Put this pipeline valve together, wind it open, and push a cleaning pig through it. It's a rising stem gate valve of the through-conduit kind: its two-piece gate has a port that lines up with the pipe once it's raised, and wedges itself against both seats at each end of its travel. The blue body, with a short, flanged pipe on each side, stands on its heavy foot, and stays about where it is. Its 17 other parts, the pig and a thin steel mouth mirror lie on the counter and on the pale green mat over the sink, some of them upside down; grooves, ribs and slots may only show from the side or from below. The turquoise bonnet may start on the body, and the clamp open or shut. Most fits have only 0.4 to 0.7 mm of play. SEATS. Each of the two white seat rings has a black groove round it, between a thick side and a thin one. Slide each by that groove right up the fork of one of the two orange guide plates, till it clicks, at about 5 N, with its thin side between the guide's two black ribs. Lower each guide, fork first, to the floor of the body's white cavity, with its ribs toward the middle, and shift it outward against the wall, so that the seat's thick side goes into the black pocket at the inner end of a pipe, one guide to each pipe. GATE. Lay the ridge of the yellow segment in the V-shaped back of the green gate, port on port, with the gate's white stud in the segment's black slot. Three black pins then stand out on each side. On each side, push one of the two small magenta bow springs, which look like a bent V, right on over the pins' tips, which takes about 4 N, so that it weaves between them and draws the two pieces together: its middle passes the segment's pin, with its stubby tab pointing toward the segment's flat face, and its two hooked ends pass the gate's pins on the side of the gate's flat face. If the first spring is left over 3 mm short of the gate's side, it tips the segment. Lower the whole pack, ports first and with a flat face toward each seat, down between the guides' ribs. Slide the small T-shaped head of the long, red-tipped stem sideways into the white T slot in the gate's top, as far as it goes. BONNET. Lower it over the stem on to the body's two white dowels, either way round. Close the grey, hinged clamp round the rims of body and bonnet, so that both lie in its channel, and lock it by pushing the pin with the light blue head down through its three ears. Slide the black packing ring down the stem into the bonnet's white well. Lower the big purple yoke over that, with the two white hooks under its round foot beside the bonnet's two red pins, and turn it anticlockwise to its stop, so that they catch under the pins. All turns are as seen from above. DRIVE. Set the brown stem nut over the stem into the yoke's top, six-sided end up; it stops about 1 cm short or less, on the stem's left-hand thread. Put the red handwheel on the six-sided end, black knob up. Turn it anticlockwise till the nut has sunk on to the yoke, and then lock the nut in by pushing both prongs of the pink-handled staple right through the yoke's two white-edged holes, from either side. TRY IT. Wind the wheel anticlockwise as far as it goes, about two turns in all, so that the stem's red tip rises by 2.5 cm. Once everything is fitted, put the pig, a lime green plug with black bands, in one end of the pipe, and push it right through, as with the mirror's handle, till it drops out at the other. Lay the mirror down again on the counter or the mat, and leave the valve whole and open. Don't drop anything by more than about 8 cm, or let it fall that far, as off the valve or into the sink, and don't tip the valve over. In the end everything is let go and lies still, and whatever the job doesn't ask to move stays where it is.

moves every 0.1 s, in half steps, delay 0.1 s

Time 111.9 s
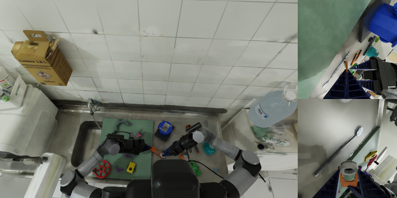C561 R518781299430564468467432435035e619721277 L500780311581558510545428553003e399735257

R502490499 L506496494
R503496498
R503498498
R507498496
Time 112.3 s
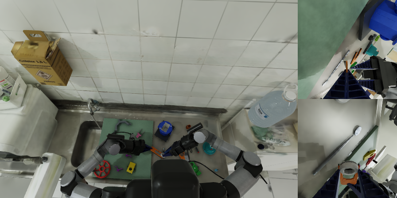C561 R518780299429563469468432434035e620721276 L501780310582557509545428553003e399735258

R510500494
R512500493
R512504489 L497498506
R507504489 L498498508
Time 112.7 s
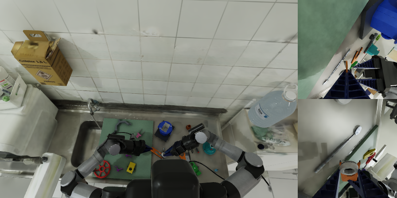C561 R520779299428563471467432434035e621720275 L501780309582557509545428553003e399735258

R503504489 L497498506
R503504489 L498500504
R504504491
R504504491
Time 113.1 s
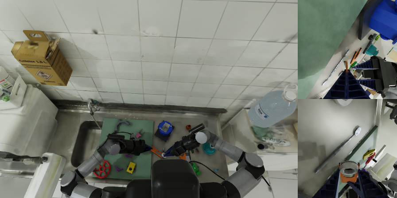C561 R520779299428563471468432434035e621720274 L501780310582557509545428552003e399735258

R503504494
R501502495
hold
hold
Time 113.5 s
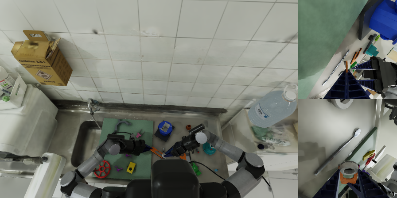C561 R520780298429563470468432434035e621720274 L501780310582557509545428553003e399735257

hold
hold
R497504499501502502490
R493506500502504503490
R496504500
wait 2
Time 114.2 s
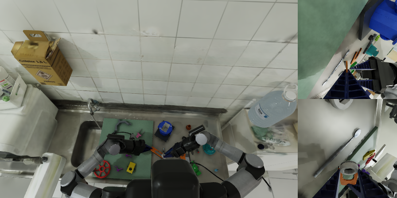C561 R520780298427562471467432434035e621721273 L501780310582557509545428553003e399735257

hold
R493500504
R490500506
R493498504
R494498506
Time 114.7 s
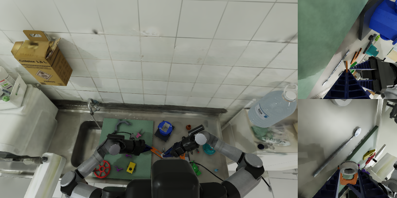C561 R519780298427562471468432434035e621721274 L501780310582557509545428552003e399735257

R492498507
R489500509
R491500508
R494500506
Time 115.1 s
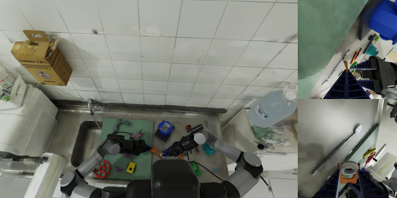C561 R517780299427562472468432434035e620722275 L501780310582557509545428552003e399735257

R497500502
R500500500
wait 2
R488498507
R477496516
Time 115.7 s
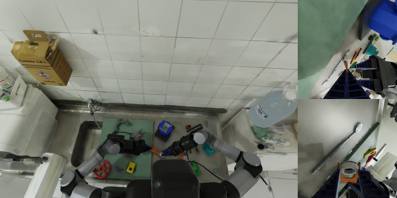C561 R516780300427562472467432434035e619722276 L501780310582557509545428552003e399735257

R473496518
R478496515
R484498512
R485498511
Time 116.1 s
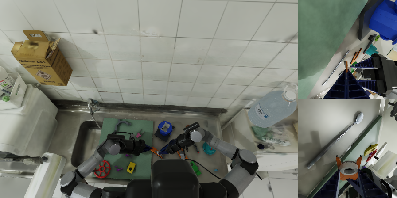C561 R511779303427562472468432434035e616723279 L501780310582557509545428552003e399735257

R489498509
R490498506
R488496507
R487496510
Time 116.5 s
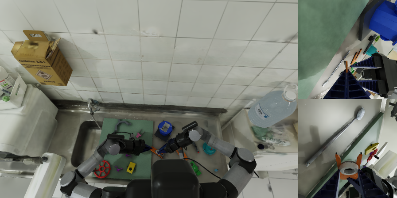C561 R510780304428563471467432434035e614724281 L501780310581557510545428552003e399735257

R487496510
R490496506
R495498503
hold
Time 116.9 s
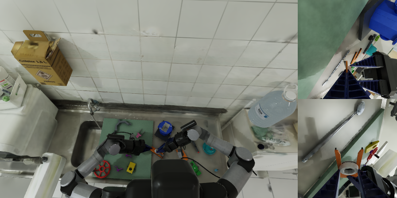C561 R508779305427563471467432434035e613724282 L501780310581557510545428552003e399735257

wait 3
R498498501500500500514
R498498501500500500508
R498498501500500500506
hold
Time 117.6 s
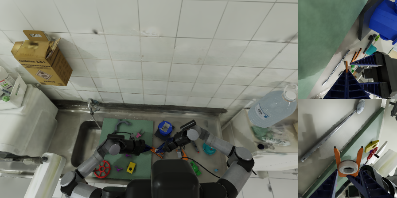C561 R508779305427562471468432434043e613724283 L501780310582557509545427552003e399735257

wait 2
R509494504
R517488509
R523480512
R525478511
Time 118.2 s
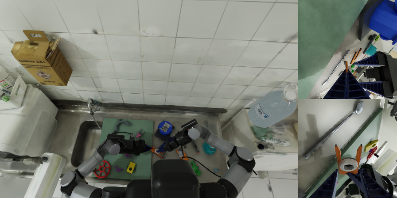C561 R510777306427562471467432435043e614723282 L501780310582557509545427552003e399735257

R516486507
R506496503
hold
hold
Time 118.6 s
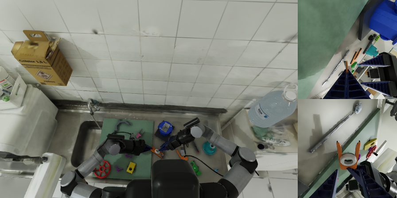C561 R512775307427563471467432434043e615721281 L501780310582557509545428552003e399734258

hold
R512500500 L502494503505502504498
R523502500501498497500 L504486507508504507498
R531502501 L509480508511506507498
R530500499 L508482507511506507498
R530502499497500499500 L508480507511508507498
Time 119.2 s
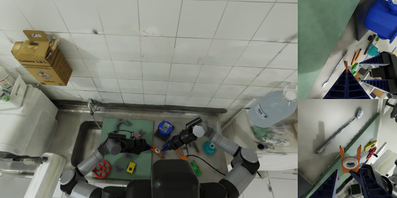C561 R518775307428564471467433433043e617720280 L502777312579561511550427546003e399733260

R521502500 L505486504507506505498
R522502501 L504486507506504503498
R527502498 L504488507507504505498
R531502501 L508484509508504507498
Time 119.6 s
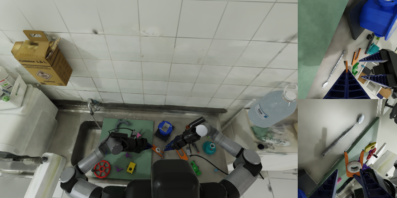C561 R523775307429563470467432434043e619719278 L503775313577563511554426540003e399731263

R531500501499500498500 L507484508508504507498
R531500501 L507482508510504506498
R528500500 L506484506507504505498
R528502500 L506484506507504505498
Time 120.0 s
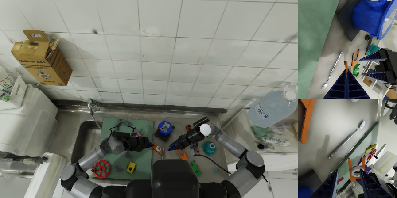C561 R529775307429564470467432434043e621717276 L504772314574566513559427535003e400729267

R530502499 L508484509510504506498
R531502501 L509484508510506506498
R531502501 L508484507507506505498
R529500502 L509482508507504505498
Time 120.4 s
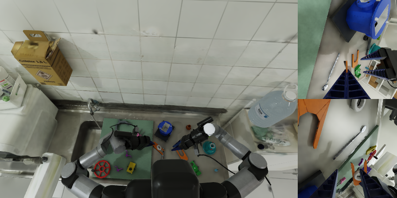C561 R535775308429564470467432434043e623716273 L505769316572568515563428528003e401728270

R530500499 L509482508509504504498
R530502499 L511482507509506504498
R528502500 L508486507507504505498
R526500501501502502500 L510480510510504506498
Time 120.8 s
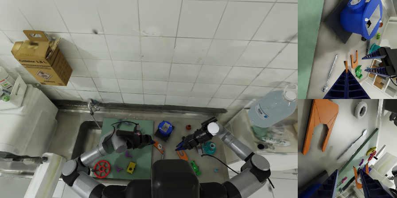C561 R541775307429564470467432434043e625715271 L506766318569570517566429523003e403726273

R529500502 L513476511512506509498
R530502499501502502500 L514474513514508508498
R528502500 L514474513514508508498
R521502500 L510482510510506506498
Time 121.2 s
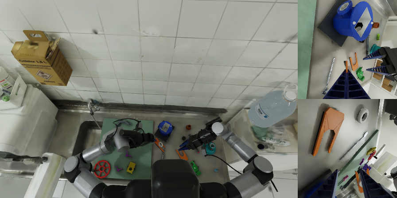C561 R546775308428563471468433434043e626714269 L508762320565573520572432513003e405724278

R510500501 L512480509510506506498
L511480512511506507498
L516474516514506508498
L514476517514506508498
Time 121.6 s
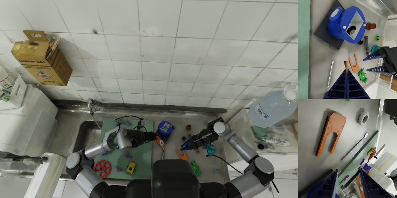C561 R547775308428563471467433434043e626713269 L510758322562575523576435505003e408721282

L510482510509506504498
L509484511510506506498
L511480515512506509498
L517474518515508510498
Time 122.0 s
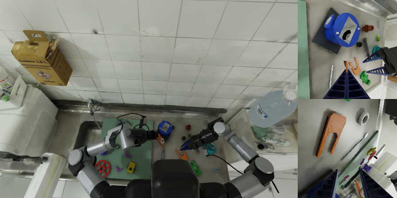C561 R548775308428563471467432434043e626713268 L512754325559576527579439496003e411719287

L514476517514506508498
L514478517515506510498
L514480517515508510498
L517478518515508510498
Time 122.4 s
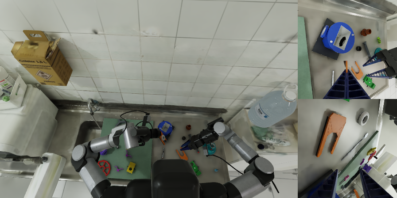C561 R548775308428563471467432434043e626713268 L514750328555577532583446486003e416715292

L513482515512506509498
L516482516515508510498
L515482519518508511498
L517480518518510511498
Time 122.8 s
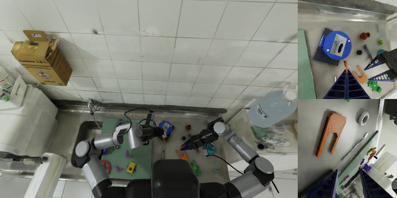C561 R548775308428563471467432434043e626713268 L517747332551577538586455476003e421712295

L511488512511506507498
L513490515512506509498
L515490519516508512498
L517486518518510511498
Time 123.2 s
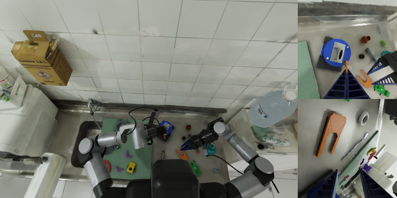C561 R548775308428563471467432434043e626713268 L519744335548577543587464467003e425710298

L510492510511506507498
L510494510511504507498
L511496515514506508498
L512496514515508510498
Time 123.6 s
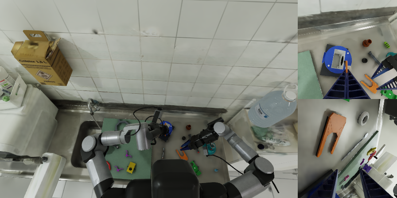C561 R548775308428563471467432434043e626713268 L521743338545575548588473460003e429708300

L511498512512506509498
L512500509511506507498
L510502510511506507498
L509502508509506508498
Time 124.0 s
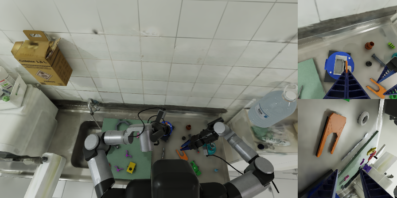C561 R548775308428563471467432434043e626713268 L523744340543574553587482454003e432707301

L508502509508506507498
L508500509508504507498
L508502507507504505498
L507502505506504503498
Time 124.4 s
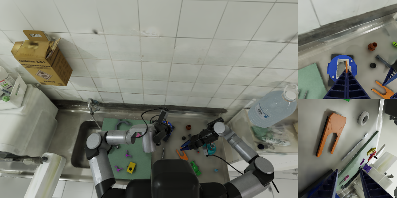C561 R548775308428563471467432434043e626713268 L524744342541573555586489451003e434707302

L505504504506502503498
L505504501506504503498
L507504500505504504498
L506504503506504503498
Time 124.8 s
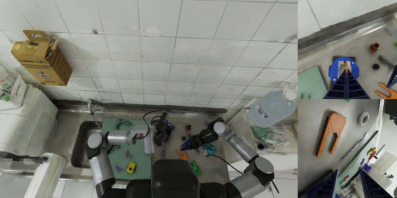C561 R548775308428563471467432434043e626713268 L525745343540571557586493449003e435707302

L506502503506504503498
L505504501505502504498
L506504503505502504498
L506504503506504503498
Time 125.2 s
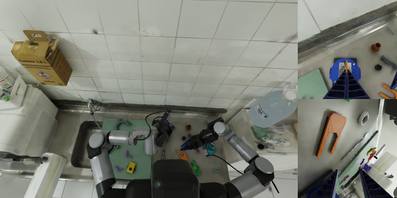C561 R548775308428563471467432434043e626713268 L526746343539570560585498447003e436707303

L505504504506504503498
L505504501
L504502500
hold
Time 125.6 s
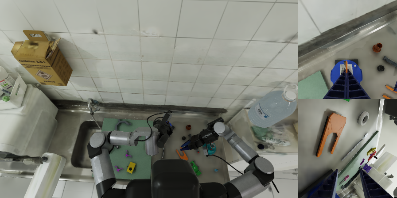C561 R548775308428563471467432434043e626713268 L526747344539569561584501446003e436708303

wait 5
L500512500
L500524500
L498532497
L500530496
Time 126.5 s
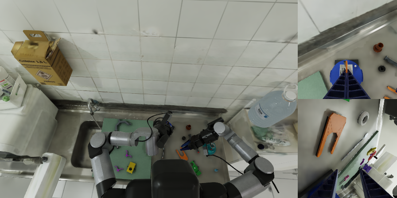C561 R548775308428563471467432434043e626713268 L526750345539569561584501446003e436710303

L501526497
L501526497
L499528498
L499530498
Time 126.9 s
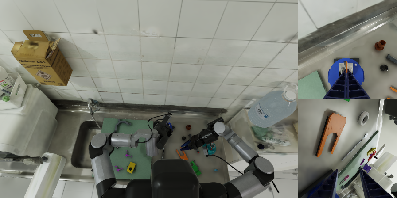C561 R548775308428563471467432434043e626713268 L526756344539569561584501446003e436714302

L499526498
L499522498
L499518498
L500516500
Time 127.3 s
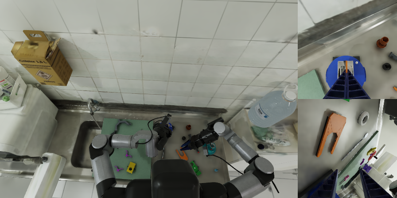C561 R548775308428563471467432434043e626713268 L526760344539569561584501445003e435717301

L500516500
L499516498
L499514498
L500512500
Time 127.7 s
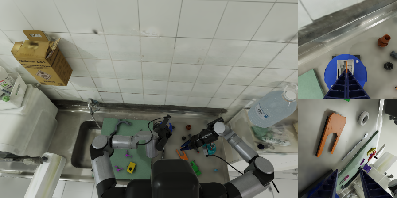C561 R548775308428563471467432434043e626713268 L526763344539569561584501445003e435719300

L500512500
L500512500
L500510500
L500508500
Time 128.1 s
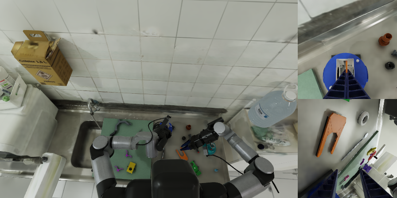C561 R548775308428563471467432434043e626713268 L526765344539569561584501446003e435720300

L501508497
L501508497
L502508499
L502506499
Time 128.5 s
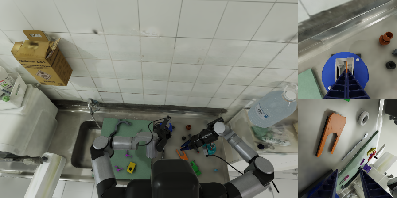C561 R548775308428563471467432434043e626713268 L526767344539569561584501445003e435721300

L500508500
L500506500
L499508498
L501508497
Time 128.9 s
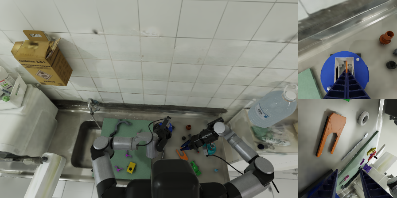C561 R548775308428563471467432434043e626713268 L526768344539569561584501446003e435722299

L501508497
L501510497
L501508497
L498508497
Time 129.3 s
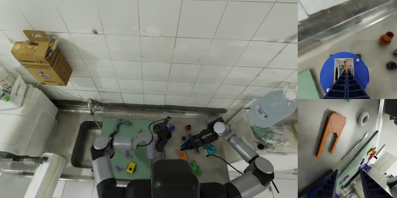C561 R548775308428563471467432434043e626713268 L527768345539568562584501445003e435723299

L497508495
L498508497
L498508497
L497508495
L497508495
L498508497
L498508497
L497508495
L497508495
L498508497
L498508497
L501502495496500498498
L507494492494500494498
L507496492
L506496494
